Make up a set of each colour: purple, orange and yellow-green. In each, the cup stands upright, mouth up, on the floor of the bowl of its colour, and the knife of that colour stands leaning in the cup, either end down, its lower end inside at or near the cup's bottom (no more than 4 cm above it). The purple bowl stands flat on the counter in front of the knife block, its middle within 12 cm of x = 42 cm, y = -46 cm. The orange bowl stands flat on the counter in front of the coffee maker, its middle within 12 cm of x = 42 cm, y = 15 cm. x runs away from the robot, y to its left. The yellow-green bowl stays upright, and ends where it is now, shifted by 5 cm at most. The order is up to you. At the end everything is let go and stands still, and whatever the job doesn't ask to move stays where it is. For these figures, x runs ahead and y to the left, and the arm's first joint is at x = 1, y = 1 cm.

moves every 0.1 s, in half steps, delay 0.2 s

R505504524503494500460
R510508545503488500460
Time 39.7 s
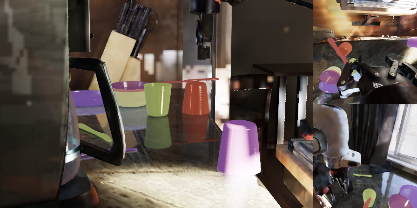C511 R530533541499599487498487401089e638426513

R516514574506480500461
R518516598508476500471
R517516611510474501481
R516514615511474500491
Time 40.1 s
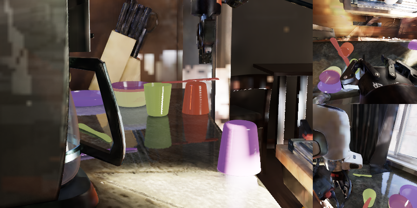C511 R533535546500599488505488401055e637426513

R516514615513472501500
R515514614513472501500
R509510585510478501500
R509508579508480500500
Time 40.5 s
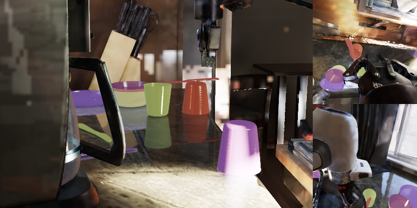C511 R536538561500600492517492402046e635426515

R507508572508482500500
R509506573508482500500
R507504563508486500500
R507504558507488501500
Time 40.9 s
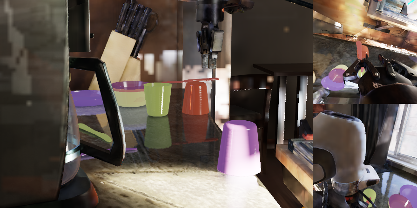C511 R537539569501600494525494403046e632425516

R505502551507488501500
R505502548506490500500
R505500545506490500500
R503500544506492500500
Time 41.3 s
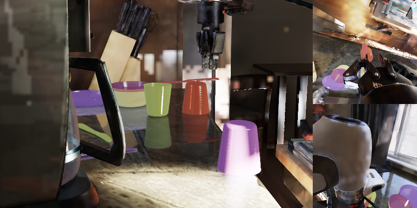C511 R538540574500600495530495405046e630425517

R505500542506492500500
R505500542507492501500
R504500539507492501500
R503498532506494500500
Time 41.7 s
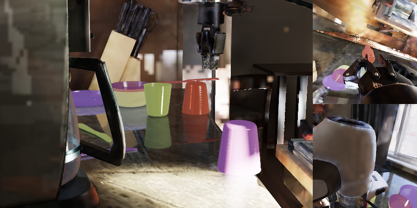C511 R539541577500600496532496405046e628425518

R503498527506494500500
R502496524506496500500
R501496523506496500500
R502496521
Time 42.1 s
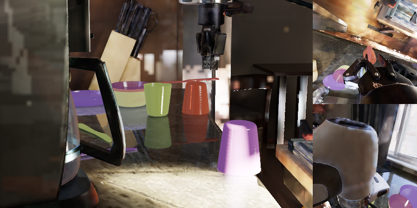C511 R539541579500600497534497406046e628425518

R502496518
R502498513
R502500507
hold
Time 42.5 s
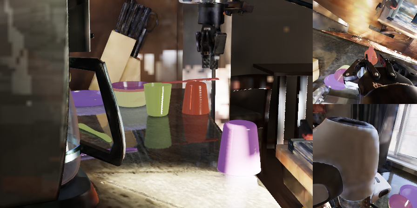C511 R539541581500600499535499406046e628425518

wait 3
R500516500500498500500
R500528500500496500500
R501536499499494499500
R503532494
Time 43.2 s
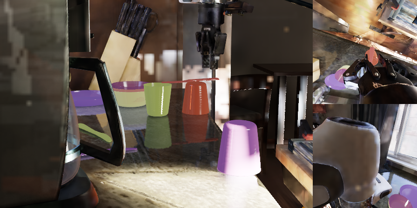C511 R539542582500600500536500407046e626424518

R500530492
R497526489
R497526486
R495526485
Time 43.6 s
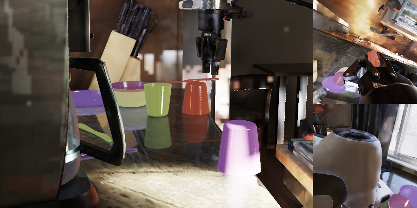C511 R540546584502600500538499407046e623424519

R496526483
R494526483
R494522483496500504500
R494516483496500504500
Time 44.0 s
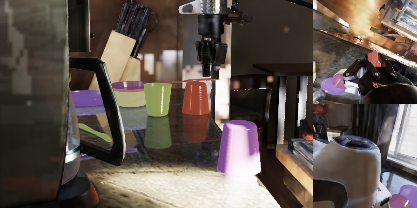C511 R540549584503600501538500408046e621424520

R494510480496500504500
R494506480493502505500
R494504480493502505500
R494504480493502505500
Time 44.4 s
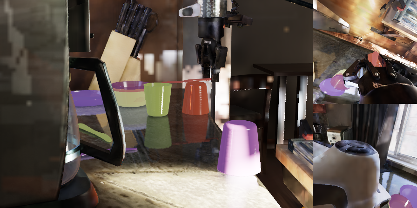C511 R540550584502600501539500408046e620424520

R494504483496502504500
R497502486497500503460
R498500490497500503460
R500498494499500501460
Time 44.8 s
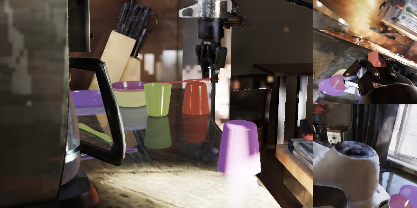C511 R540551582501600499538499408043e620424520

R500496497499500501468
R500496500500500500478
R501496499500500500480
R501496499500500500480
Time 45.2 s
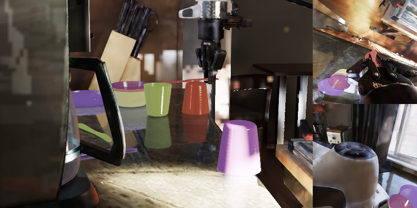C511 R540551582501600499538499408021e620424520

R501496499500500500480
hold
hold
hold
hold
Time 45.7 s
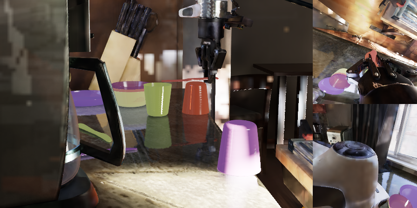C511 R539550582500600499538499408021e621424520

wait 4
R501484501
R501470501
R494444500500488500490
R486420501501476499490
R469412501501460499490
R455414499503450497490
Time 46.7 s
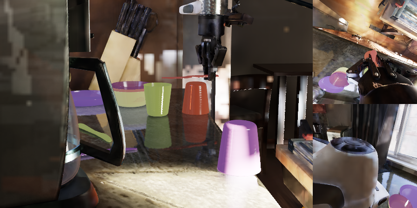C511 R539546581499600498542498409021e624424520

R439428495503444497490
R428442496504442496490
R416456494504442496490
R408466494503444494490
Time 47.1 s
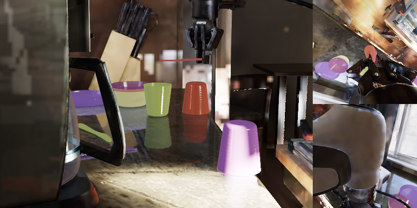C511 R532534579498600498563500423021e626425520

R401480496501446493490
R394490497501446493490
R391500500501448493490
R390508502501450493490
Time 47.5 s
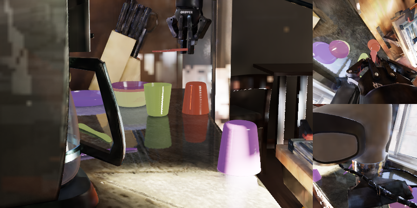C511 R520529577498600499583501444021e620424521

R390516502501452493490
R387522502502454491490
R388532500502458491490
R388540500502460491490
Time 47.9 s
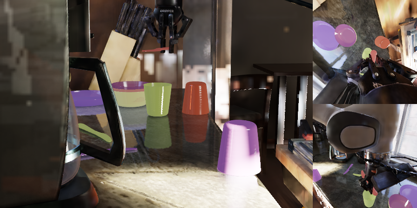C511 R507529575498600499593502463021e608424520

R391546500501460493490
R394556500503462494490
R397564497503464494490
R399570497503468494490
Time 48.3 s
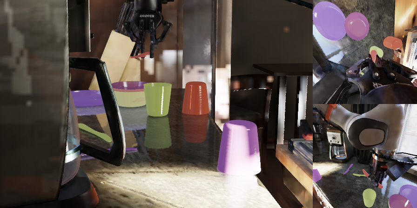C511 R492533573499600499599501485021e591427518

R405580500501472496490
R411590502503474497490
R415598506503476497490
R424606509501480499490
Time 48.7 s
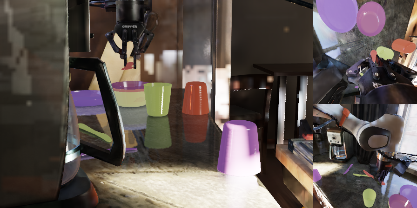C511 R483540571501600499600499499021e580432516

R432608508503484500490
R442604509501488501490
R451590509501490501490
R458578507500492503490
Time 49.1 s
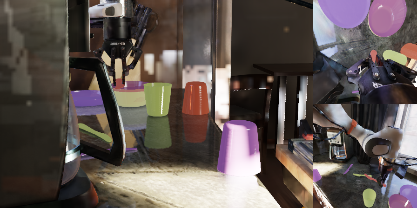C511 R475553570502600500600498509021e568438515

R465568509
R469560507
R473548505
R476544505
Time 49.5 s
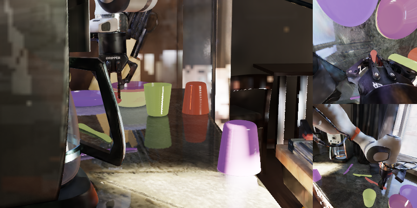C511 R472561571502600501599498513021e563442515

R478544504
R478546504
R479548505
R480550504
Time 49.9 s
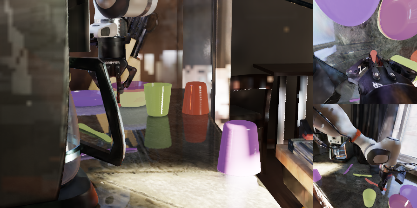C511 R472563571502600501599498513021e562444515

R480546504
R480540504
R480534504
R480530504
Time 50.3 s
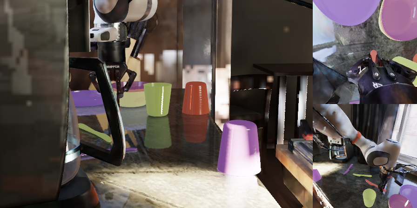C511 R472566571502600501599498513021e560445516

R480530504
R483526504
R489520503
R493510502
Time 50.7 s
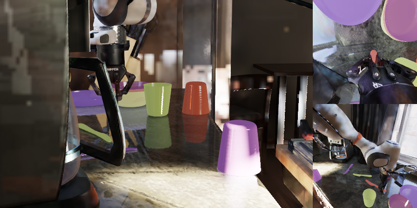C511 R470569571501600500599499513021e559446516

R496502499
R499498499500500500520
R501498499499500499520
R503498500499500499520
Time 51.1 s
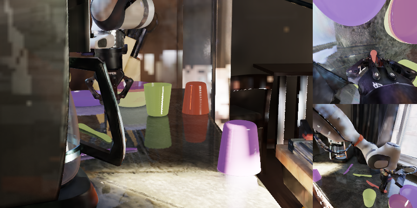C511 R469570572501600500599499513021e558448517

R504498498499500499511
R504498498
R503498497
R503498497
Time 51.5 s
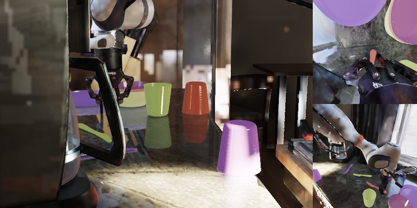C511 R469570572501600500599499513041e557448517

R503498497
R503498497
R503498497
R503498497
R504498498
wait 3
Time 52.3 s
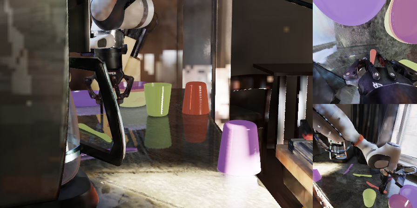C511 R469570572501600500599499513041e558447517

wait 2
R501478499
R501458499
R507416504500516506488
R516380512502530510488
R532372521502542513491
R548380525503544511500
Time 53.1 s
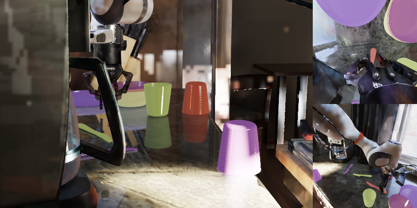C511 R468563572499600499600501508029e561445517

R569404528503546511500
R581426531503546508500
R586448536505546510500
R588460543506546511500
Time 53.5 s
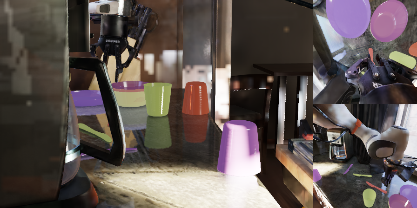C511 R472546578492600499599508487029e571437518

R588478546509546514500
R584490545510542512500
R568498530509534511500
R555508520509528511500
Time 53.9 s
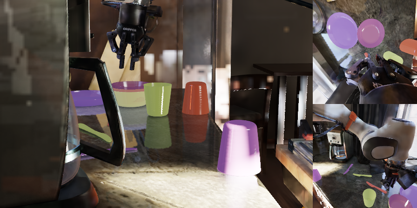C511 R483541587487599503593513465029e580432519

R545512517507524510500
R540516515509522508500
R536516514510520507500
R530516511509518505500
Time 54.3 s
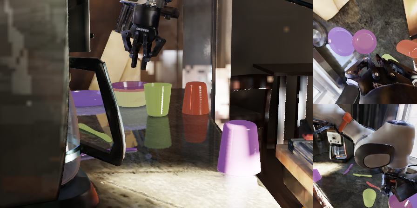C511 R490542591484599506587517454029e586430520

R524514506509514505500
R520514505507512507500
R517514505509512505500
R517514505507512507500
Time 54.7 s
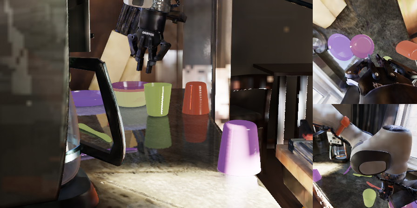C511 R493544593483598508584519449029e587429520

R516512504506512505500
R514508502507508504500
R510504501507506504500
R508500500507504504500
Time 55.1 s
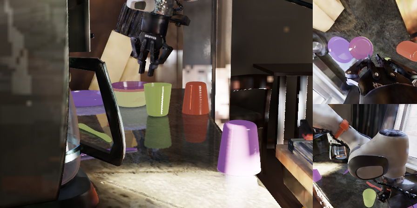C511 R494547593483598510581520446029e587429520

R507498498506504503500
R507498498506504503500
R507498498506502503500
R506498497
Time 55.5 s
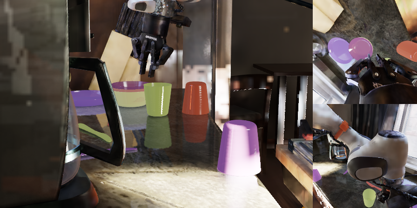C511 R494547594482598511581521445029e587429520

R504498496
R503498497
hold
hold
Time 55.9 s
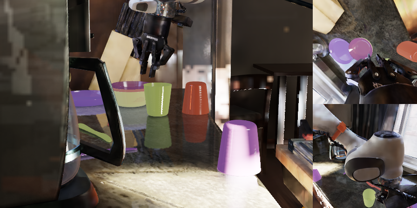C511 R495547593481597513580523445029e588429520

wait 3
R499520510
R498538517
R497556519
R492572520
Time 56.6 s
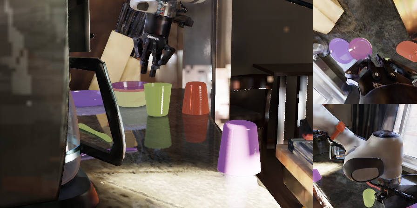C511 R495547593481597513580523445029e588429520

R489560517
R488544513
R488528510
R488514510
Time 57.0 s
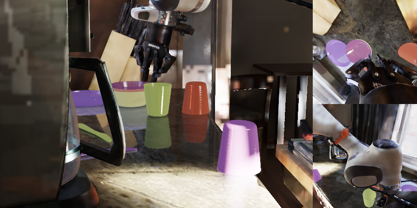C511 R496554595482597513580523444029e584430520

R488510510
R489508509
R490508507
R493506505
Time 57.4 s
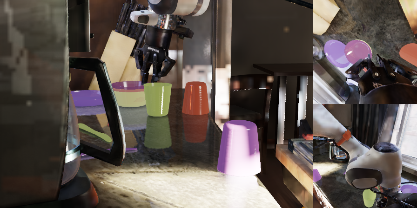C511 R495555595481597513580523445029e582431520

R496504502
hold
hold
R503498497
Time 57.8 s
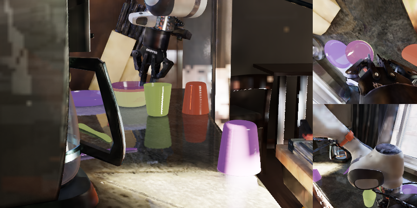C511 R494556596481597513580523445029e580432520

R503496497499502501472
R503498497499502501472
R503498497499500501475
R503498497500500500486
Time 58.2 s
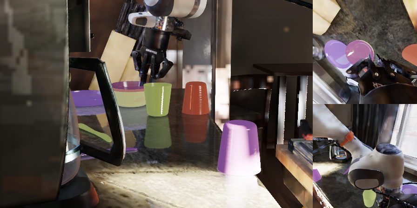C511 R494556596481597513580523445015e580432520

R503498497
R503498497
R503498497
R503498497
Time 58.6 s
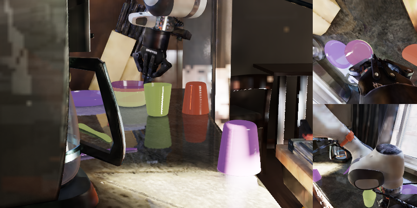C511 R494556596481597513580523445003e580432520

R503498497
R503498497
R503498497
R503498497
R503488497
R503480497
R503458497
R504440496
R507420495
R508406494
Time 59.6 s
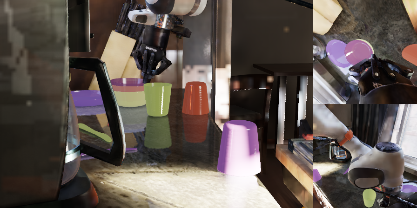C511 R493553596480597514580524446003e583431520

R507426495
R506452497
R506480497
R504496498497504494498
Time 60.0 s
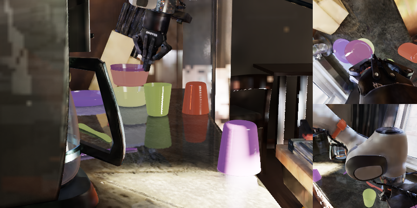C511 R494542596479597514580525446003e589428520

R503502500497504494498
hold
R497498506
R496498507
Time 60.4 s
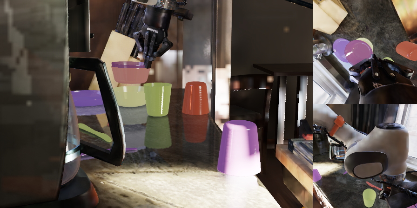C511 R495541595480597512580523445003e591428520

R496500507
R497502506
R499504504
R499504501
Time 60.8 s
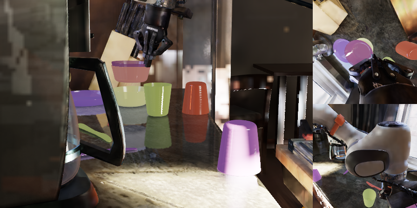C511 R494540595481597512580523444003e591428520

hold
hold
hold
hold
